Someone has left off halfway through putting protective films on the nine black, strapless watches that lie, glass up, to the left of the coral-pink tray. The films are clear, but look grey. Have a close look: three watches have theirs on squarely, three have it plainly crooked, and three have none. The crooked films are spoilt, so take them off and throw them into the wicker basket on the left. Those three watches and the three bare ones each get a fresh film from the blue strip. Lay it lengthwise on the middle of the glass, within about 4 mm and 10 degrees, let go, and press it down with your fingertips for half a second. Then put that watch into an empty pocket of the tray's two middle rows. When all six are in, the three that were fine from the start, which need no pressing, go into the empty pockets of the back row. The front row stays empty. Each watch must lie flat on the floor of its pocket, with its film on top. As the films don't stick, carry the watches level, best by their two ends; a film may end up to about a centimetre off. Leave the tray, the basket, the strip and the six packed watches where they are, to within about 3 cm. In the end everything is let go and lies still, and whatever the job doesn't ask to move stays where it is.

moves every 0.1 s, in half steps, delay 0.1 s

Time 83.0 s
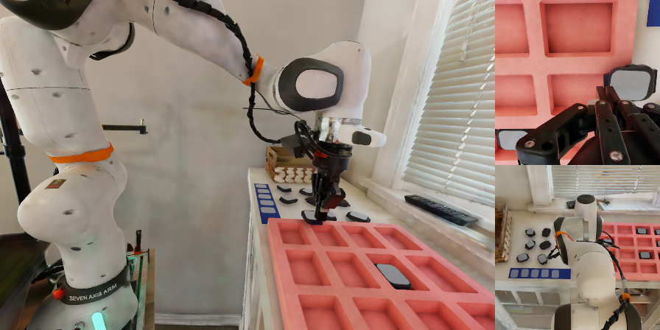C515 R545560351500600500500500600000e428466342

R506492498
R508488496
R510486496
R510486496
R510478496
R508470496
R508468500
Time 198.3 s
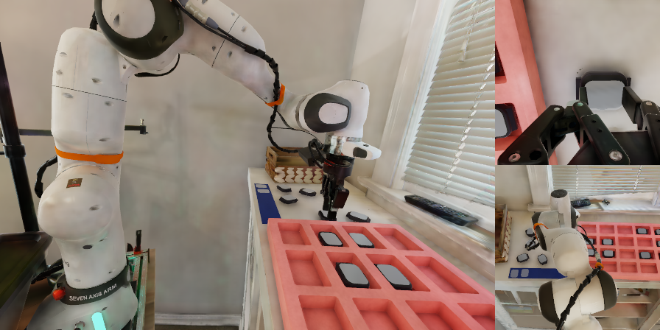C515 R564570378500600500508500600042e449472354

R494504500
R494504500
R494504500
R496502500
R496502500
R496502500
R496502500
R496502500
R496502500
R496502500
R496502500
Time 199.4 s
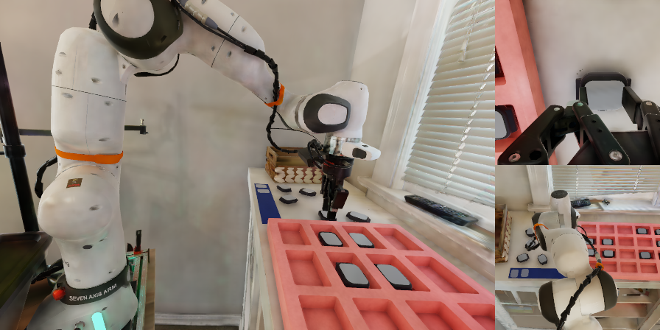C515 R563570378500600500508500600042e449472354

R496502500
R496502500
R496502500
R496502500
R496502500
R496502500498500502517
R496502500498500502517
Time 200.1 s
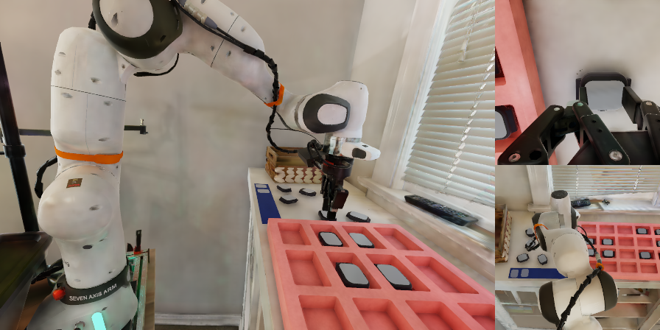C515 R563570378500600500508500600042e449472354

R496502500498500502517
R498500500498500502511
R506490498
R510486498
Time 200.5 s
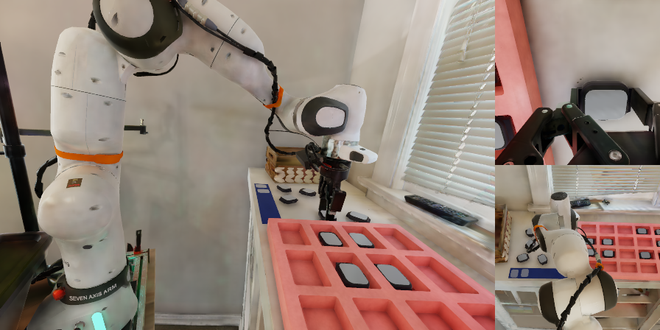C515 R561572378498600500508500600059e449472354

R510486498
R510486498
R508490498
R506494496
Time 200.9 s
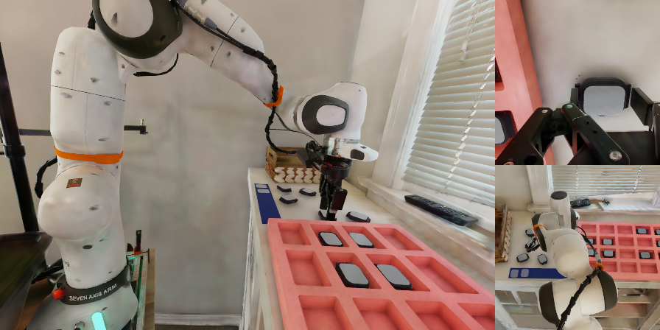C515 R562570378499600500508500600059e449471354

R504500496
R502502496
R502498496
R502490496
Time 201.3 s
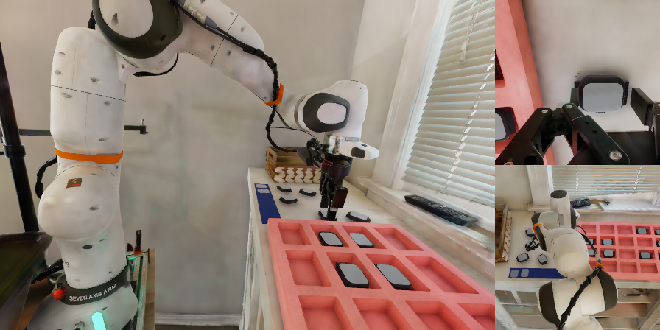C515 R562570378499600500508500600059e449471354

R504484496
R504480496
R504484496
R504488496
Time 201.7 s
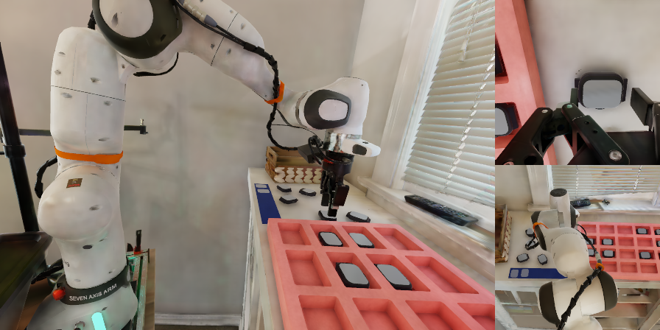C515 R563567378499600500508500600059e449471354

R504492496500502498460
R504496496500502498460
R502500498500502500460
R502504498500500500460
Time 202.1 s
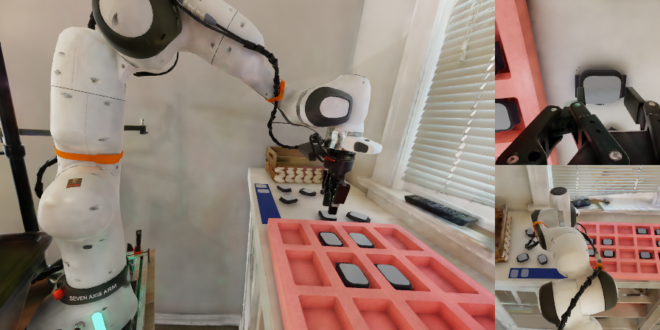C515 R563566378499600500508500600038e449471354

R502508498500500500463
R502514498500500500472
R502520498500500500481
R502526498500500500490
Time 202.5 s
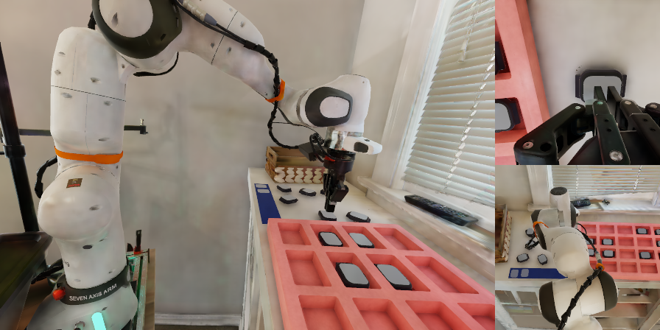C515 R563567378499600500508500600001e449472354

R502528498
R502528500
R504524500
R504522500
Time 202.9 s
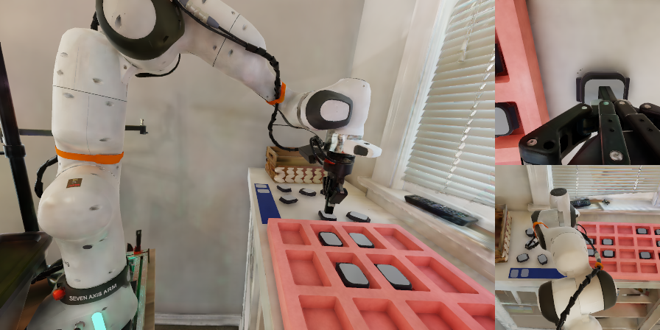C515 R563569378498600499508501600000e450472354

R506518500
R506516500
R506516500
R506516500
R506516500
R506516500
R504516500
R504516500
R504516502
R504516502
R504516502
R504516502
R504516502
R504516502
R504498500
R502480500
R502480500
R502480500
R502484502502500496540
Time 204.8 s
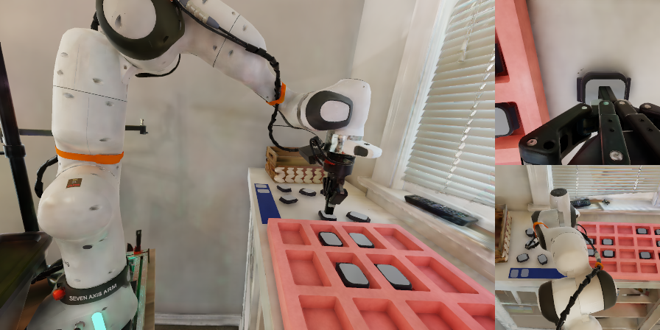C515 R563569377498600499508501600000e450472354

R500488502500500498540
R500492502500500498540
R500494502500500498540
R500496502500498498540
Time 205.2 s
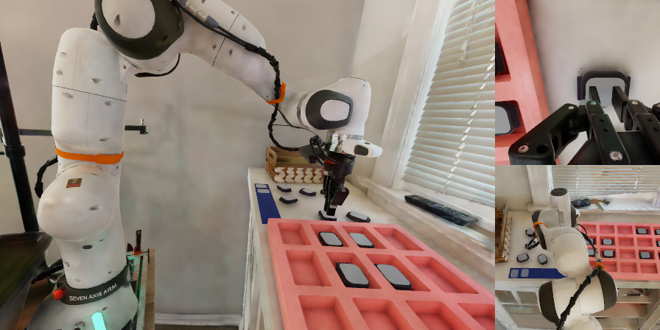C515 R563568377498600499508501600029e450472354

R500500502500498498538
R500504502500498498530
R500510502500498498521
R498514502500498498512
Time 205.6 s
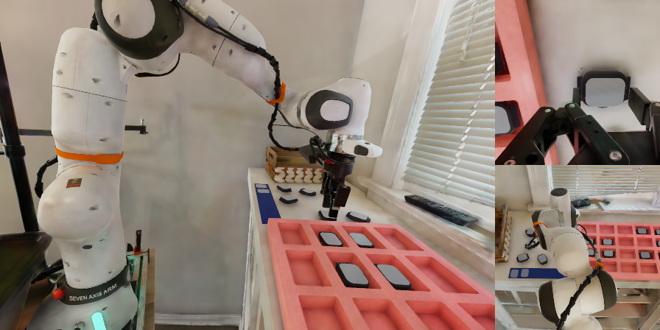C515 R563568377499600499508501600060e450472354

R500518502
R500516502
R500514504
R502510504
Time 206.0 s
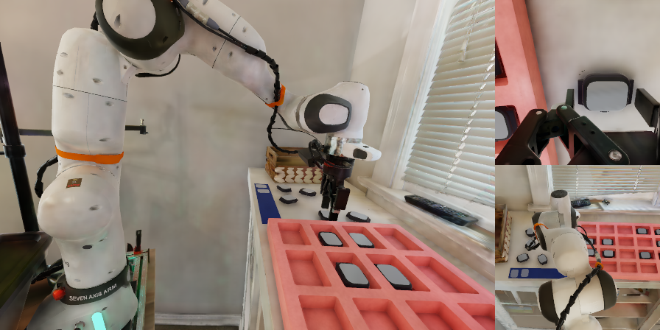C515 R563571377499600499508501600067e450472354

R502506504
R502504504
R502502504
R500502504
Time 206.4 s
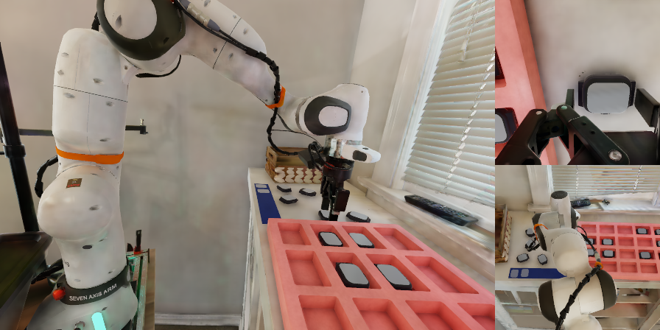C515 R563572377499600499508501600067e450472354

R500502504
R500500504
hold
hold
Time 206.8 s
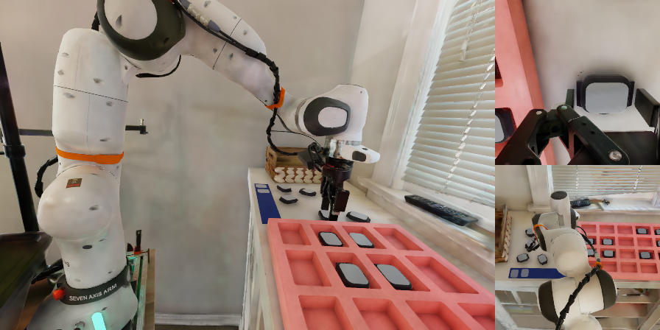C515 R563572378499600499508501600067e450472354

hold
hold
hold
R498500498502500500488
R498500498502500500488
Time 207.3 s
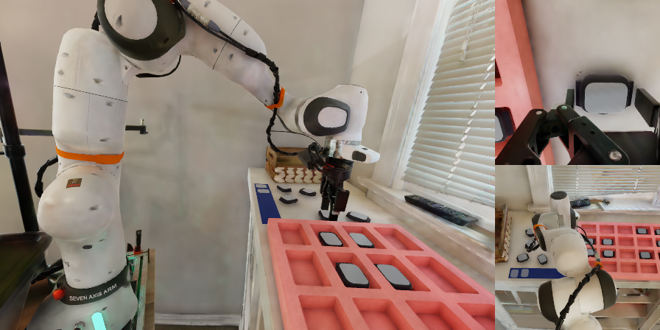C515 R563572378499600499507501600065e450472354

R498504500502500500491
R496508500
R496508500
R496508500
R496508500500502500460
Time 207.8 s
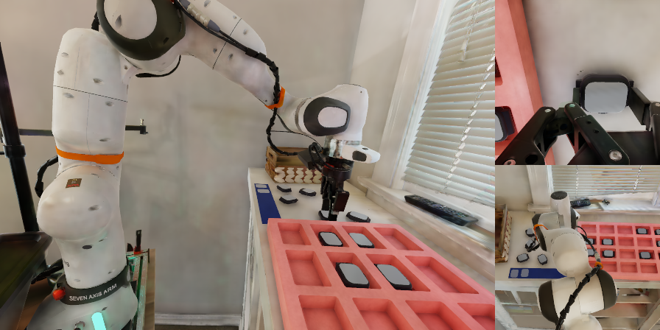C515 R564572378500600500507500600055e450472354

R496508500500502500460
R496510500500502500460
R496510500500502502460
R496510500500502502460
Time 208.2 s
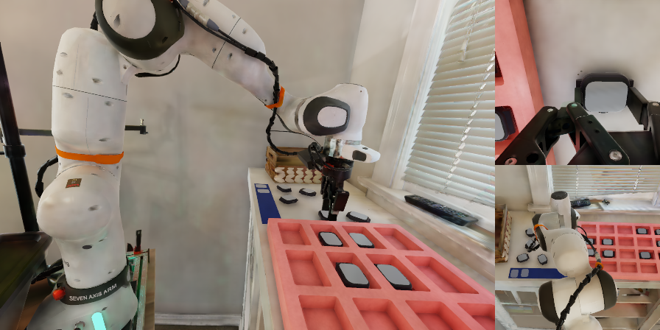C515 R564572377500600500507500600052e449472354

R496510500
R496510500
R496510500
R496510500
R496510500
R496510500
R496510500
R496510500
R496510500
R496510500
R496510500
R496510500
R496496500
R496482500
R496452500
R498424500
R495402482
R491390462500500502490
R486412434
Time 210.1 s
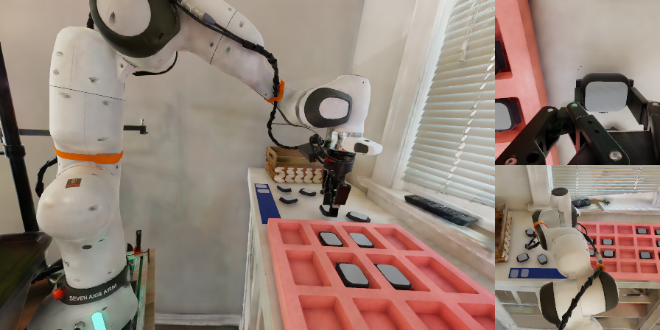C515 R563563376500600501508499600052e447471352

R483440413
R479464401496496502490
R480480425
R476486425
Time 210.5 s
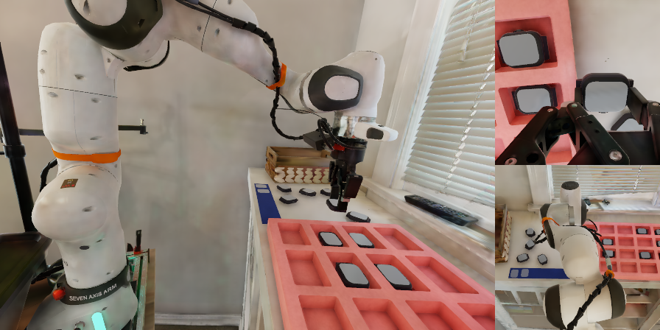C515 R563557364501600501507499600052e444469349

R474486423
R473484411
R478482429
R478480425
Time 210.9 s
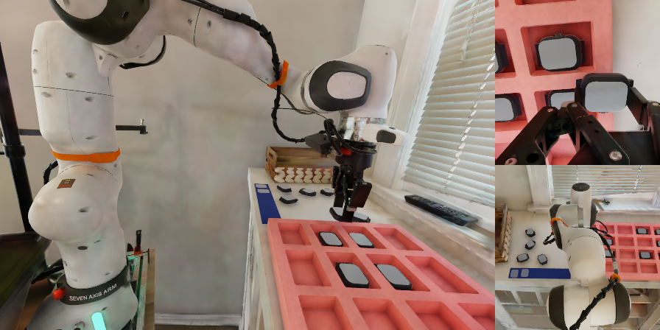C515 R560558353500600500507500600052e442468346

R478482423500496500490
R477482411
R480484429
R480482427
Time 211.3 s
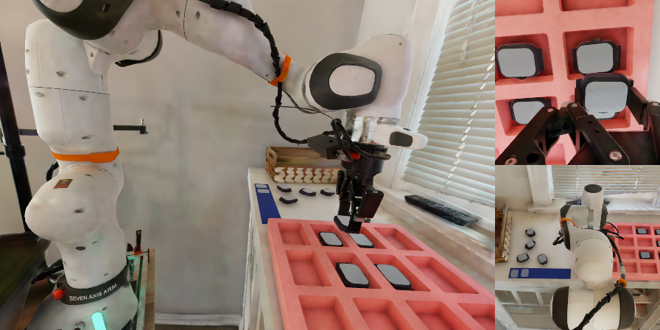C515 R558558341499600501506499600052e440468343

R480484423498496500490
R481484411
R484484429
R484482427
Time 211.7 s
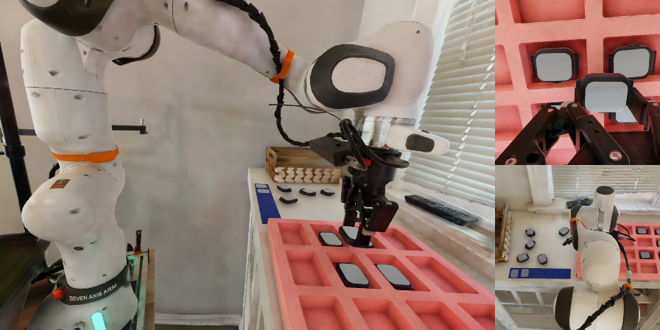C515 R556558331499600501505499600052e438468341

R484482423498496498490
R483482411
R486482432
R484482427
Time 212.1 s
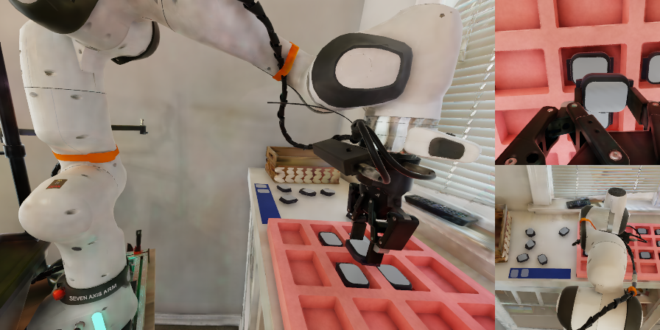C515 R554558320499600501504499600052e438467340

R486484424498496498490
R485484413
R488484430
R490486434
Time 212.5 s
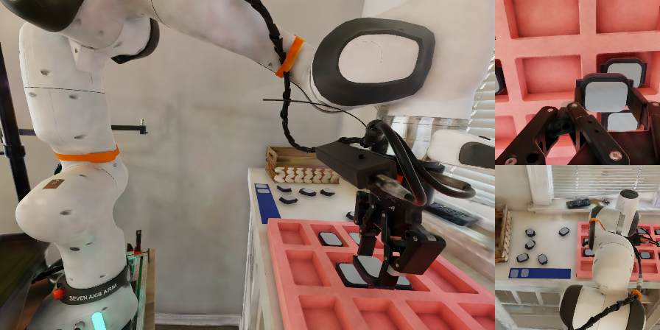C515 R551557308499600501504499600052e437467338

R494490442498496498490
R496492444
R499492454
R503500462
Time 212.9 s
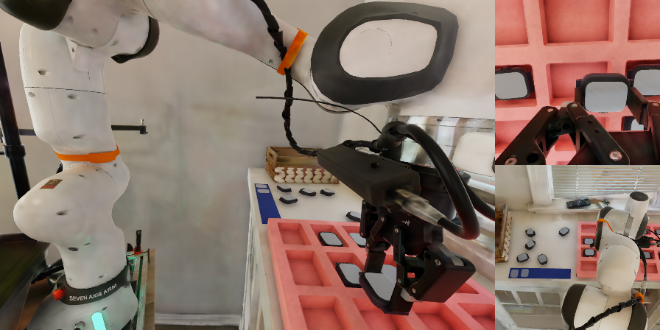C515 R549558300499600501502499600052e437467337

R505504470
R507508476498496500490
R507508478
R509508482
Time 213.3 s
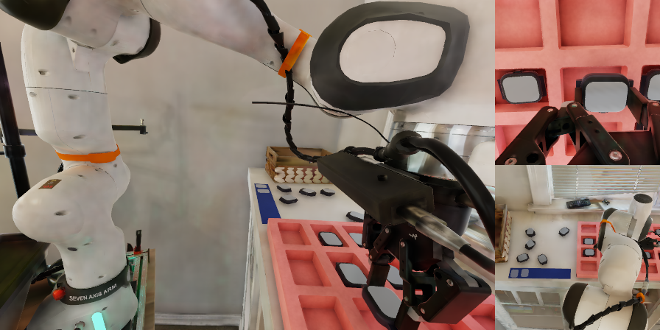C515 R549559297499600500501500600052e437468337

R508508486
R510506488
R510504492
R510500492500498498490
